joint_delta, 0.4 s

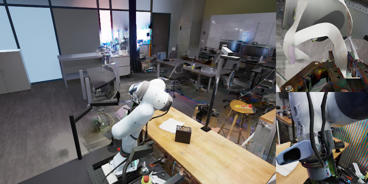R joints 97 -40 -54 -156 -5 115 -51, 142 269 236, -50 8 -86, -83 -33 45, 25. Camera -408 -792 1020, 47 78 -40, 86 -52 0

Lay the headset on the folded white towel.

R394704559701435461388475
